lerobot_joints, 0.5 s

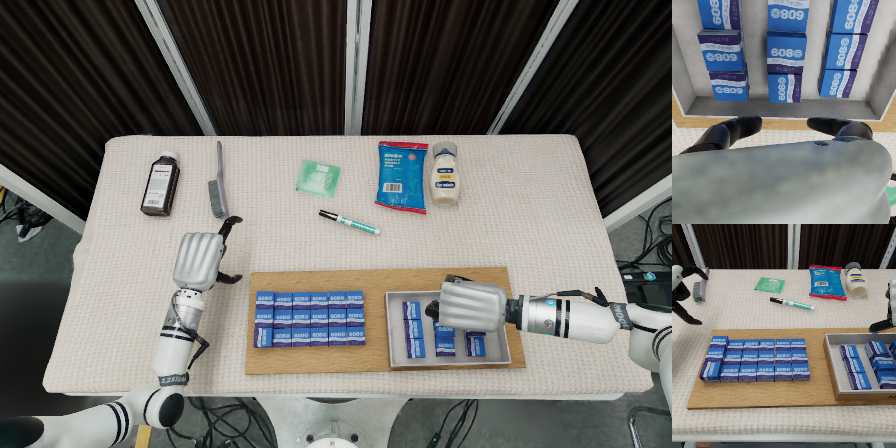R joints 54 -78 -25 -53 -122 81 -8, 371 -221 99, 27 2 -96, -7 100 0, 39, tips -3 95 122, -14 131 140, -19 78 87, -34 80 74, -52 78 70. L joints -30 -105 -13 -66 72 71 21, 480 196 90, 41 -56 -72, 85 -4 52, 105, tips 9 67 142, 20 161 140, 24 79 86, 38 78 74, 53 77 64. Camera 198 -2 873, 40 0 -92, 1 -100 0
{"right_j1.pos": 54.1, "right_j2.pos": -78.3, "right_j3.pos": -25.2, "right_j4.pos": -52.9, "right_j5.pos": -122.2, "right_j6.pos": 80.9, "right_j7.pos": -7.9, "right_grip.pos": 37, "right_thumb_x.pos": -3.4, "right_thumb_y.pos": 94.9, "right_thumb_z.pos": 121.8, "right_index_x.pos": -14.3, "right_index_y.pos": 130.7, "right_index_z.pos": 140.3, "right_middle_x.pos": -19.2, "right_middle_y.pos": 78.4, "right_middle_z.pos": 86.8, "right_ring_x.pos": -34.3, "right_ring_y.pos": 79.9, "right_ring_z.pos": 73.9, "right_little_x.pos": -51.7, "right_little_y.pos": 78.1, "right_little_z.pos": 69.7, "left_j1.pos": -30.4, "left_j2.pos": -105.4, "left_j3.pos": -13.1, "left_j4.pos": -65.6, "left_j5.pos": 72.0, "left_j6.pos": 70.8, "left_j7.pos": 21.3, "left_grip.pos": 100, "left_thumb_x.pos": 8.7, "left_thumb_y.pos": 66.7, "left_thumb_z.pos": 142.3, "left_index_x.pos": 19.8, "left_index_y.pos": 161.0, "left_index_z.pos": 139.7, "left_middle_x.pos": 24.0, "left_middle_y.pos": 78.6, "left_middle_z.pos": 86.5, "left_ring_x.pos": 37.9, "left_ring_y.pos": 78.5, "left_ring_z.pos": 74.2, "left_little_x.pos": 53.3, "left_little_y.pos": 77.1, "left_little_z.pos": 64.0}

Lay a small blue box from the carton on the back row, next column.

{"right_j1.pos": 48.5, "right_j2.pos": -90.4, "right_j3.pos": -25.1, "right_j4.pos": -36.3, "right_j5.pos": -122.2, "right_j6.pos": 83.0, "right_j7.pos": -5.1, "right_grip.pos": 43, "right_thumb_x.pos": -3.3, "right_thumb_y.pos": 95.3, "right_thumb_z.pos": 121.3, "right_index_x.pos": -14.3, "right_index_y.pos": 130.1, "right_index_z.pos": 140.2, "right_middle_x.pos": -19.2, "right_middle_y.pos": 78.4, "right_middle_z.pos": 86.8, "right_ring_x.pos": -34.3, "right_ring_y.pos": 79.9, "right_ring_z.pos": 73.9, "right_little_x.pos": -51.7, "right_little_y.pos": 78.1, "right_little_z.pos": 69.7, "left_j1.pos": -30.4, "left_j2.pos": -105.4, "left_j3.pos": -13.1, "left_j4.pos": -65.6, "left_j5.pos": 72.0, "left_j6.pos": 70.8, "left_j7.pos": 21.3, "left_grip.pos": 100, "left_thumb_x.pos": 8.7, "left_thumb_y.pos": 66.7, "left_thumb_z.pos": 142.3, "left_index_x.pos": 19.8, "left_index_y.pos": 161.0, "left_index_z.pos": 139.7, "left_middle_x.pos": 24.0, "left_middle_y.pos": 78.6, "left_middle_z.pos": 86.5, "left_ring_x.pos": 37.9, "left_ring_y.pos": 78.5, "left_ring_z.pos": 74.2, "left_little_x.pos": 53.3, "left_little_y.pos": 77.1, "left_little_z.pos": 64.0}
